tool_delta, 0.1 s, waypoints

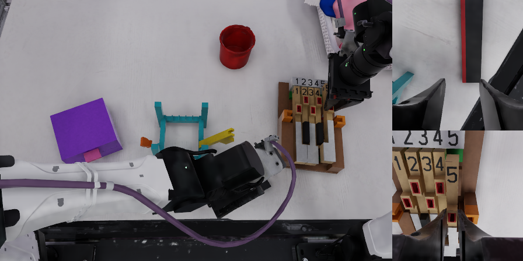R 315 616 336, -1 98 19, 99 3 -11, 13. L 69 644 140, 47 85 23, 45 -1 -89, 44. Camera 699, 1 92 40, 100 -1 0

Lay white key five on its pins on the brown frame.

R500500502500500500487 L496501501500499501499
